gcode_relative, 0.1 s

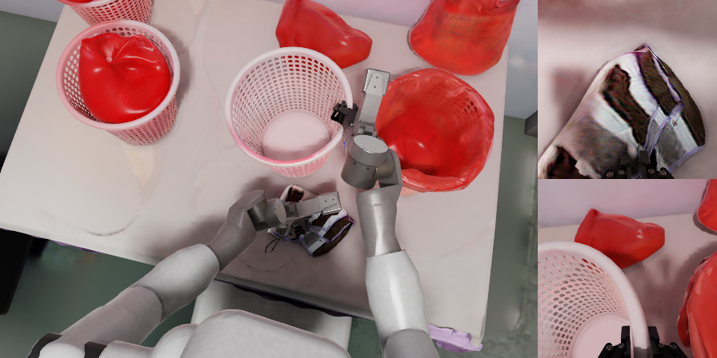R 611 -74 312, 73 14 -67, 4 -98 -17, 17. L 385 -38 52, 18 -41 -90, -92 -40 0, 9. Camera 109 5 1355, 27 6 -96, 21 -98 0

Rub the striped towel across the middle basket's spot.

T1 G91 G1 X0.0 Y0.0 Z0.0 A0.0 B0.0 C0.0 S0.0
T2 G91 G1 X0.4 Y-0.8 Z0.9 A0.0 B0.0 C0.0 S34.7
